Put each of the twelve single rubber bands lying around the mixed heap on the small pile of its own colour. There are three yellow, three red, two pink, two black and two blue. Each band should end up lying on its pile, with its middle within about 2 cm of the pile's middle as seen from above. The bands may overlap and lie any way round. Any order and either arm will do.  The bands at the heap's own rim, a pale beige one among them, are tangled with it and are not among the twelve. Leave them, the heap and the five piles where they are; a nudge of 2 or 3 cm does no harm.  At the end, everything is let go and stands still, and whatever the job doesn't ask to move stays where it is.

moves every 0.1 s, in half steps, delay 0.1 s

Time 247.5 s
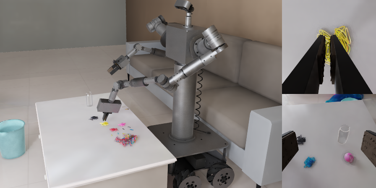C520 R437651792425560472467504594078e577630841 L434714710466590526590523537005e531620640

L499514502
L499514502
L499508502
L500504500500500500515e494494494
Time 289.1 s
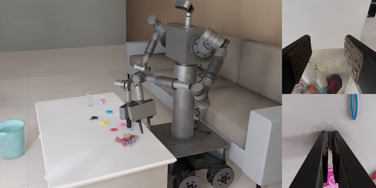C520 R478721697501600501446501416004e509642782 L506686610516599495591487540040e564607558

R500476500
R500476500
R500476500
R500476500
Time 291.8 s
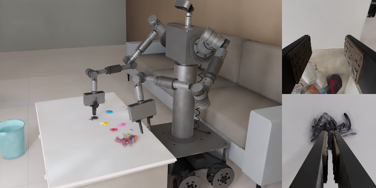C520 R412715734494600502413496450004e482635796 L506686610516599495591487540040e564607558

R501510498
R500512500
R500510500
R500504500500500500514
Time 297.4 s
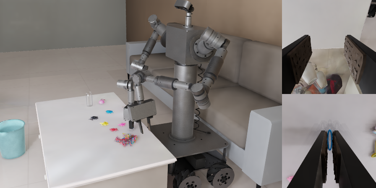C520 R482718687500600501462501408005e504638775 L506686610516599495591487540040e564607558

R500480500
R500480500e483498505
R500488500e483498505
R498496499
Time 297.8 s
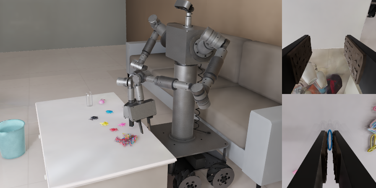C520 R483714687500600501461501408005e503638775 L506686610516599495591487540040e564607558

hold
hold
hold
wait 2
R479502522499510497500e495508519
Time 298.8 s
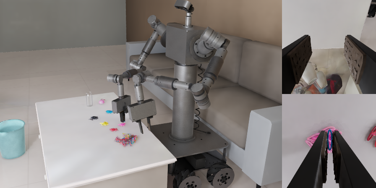C520 R462715711505600499433503426005e500642791 L506686610516599495591487540040e564607558

R404506693508550503500e508514607
R396490739511558506500e515512629
R415492716512546507500e514504607
R470494587505518504500e507500545
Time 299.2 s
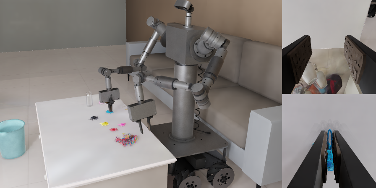C520 R439715756503600504409505458005e501646815 L506686610516599495591487540040e564607558

R496500516
hold
hold
hold
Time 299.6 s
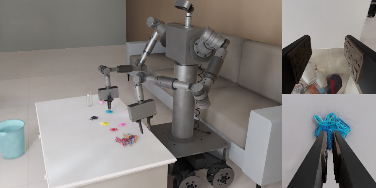C520 R438715763502600505407504463005e502646820 L506686610516599495591487540040e564607558

R499504497
R499508497
R499510497
R499508497
R500506500
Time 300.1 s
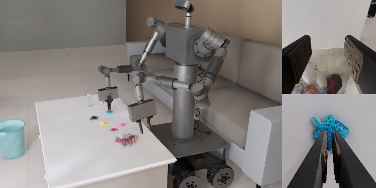C520 R437716762502600505407504463005e502646820 L506686610516599495591487540040e564607558

R500506500
R500508500
R500508500
R500506500
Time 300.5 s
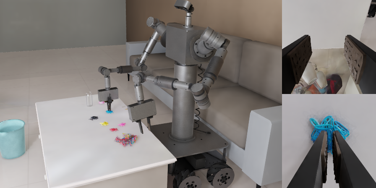C520 R437717762502600505407503463005e502646820 L506686610516599495591487540040e564607558

R500504500500500500516
R500502500500500500516
R500500500500500500506
hold
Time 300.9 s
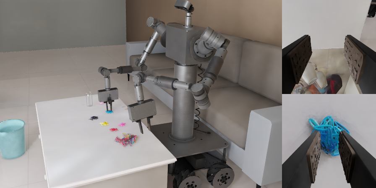C520 R437718762502600505407503463021e502646820 L506686610516599495591487540040e564607558

hold
hold
R500490500500500500519
R500480500500500500519
R500486500500500500505
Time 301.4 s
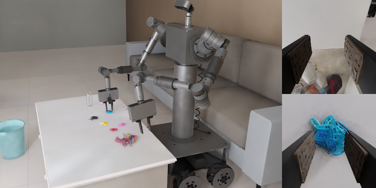C520 R438717762502600505407504463037e502646820 L506686610516599495591487540040e564607558

hold
hold
hold
R502488505500504500500e501500504
R504452523498512499500e502500518
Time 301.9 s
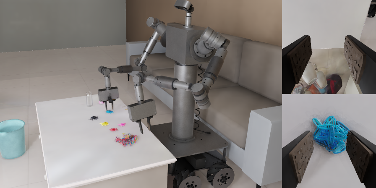C520 R438716762502600505407504463040e502646821 L506686610516599495591487540040e564607558

R512412543498520499500e505498534
R521388561499526502500e508496543
R529386566499524502500e511496546
R531404560501520503500e509496539
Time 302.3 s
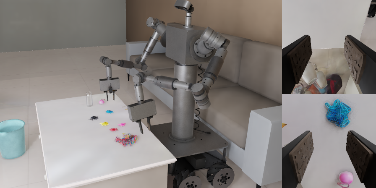C520 R441696771502600504403503478040e503646826 L506686610516599495591487540040e564607558

R524440540502514501500e506496525
R508478518e503498510
R501496504
hold
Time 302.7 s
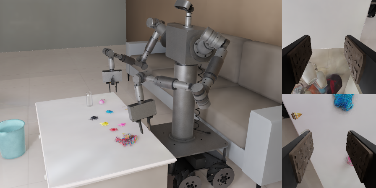C520 R444685778502600504401502486040e504645831 L506686610516599495591487540040e564607558

hold
hold
hold
hold
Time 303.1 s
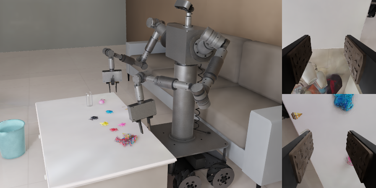C520 R444685778502600504401502486040e504645831 L506686610516599495591487540040e564607558

hold
hold
hold
hold
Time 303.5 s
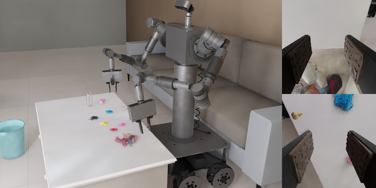C520 R444685778502600504401502486040e504645831 L506686610516599495591487540040e564607558

hold
hold
hold
hold
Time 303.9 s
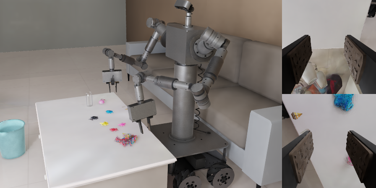C520 R444685778502600504401502486040e504645831 L506686610516599495591487540040e564607558

done
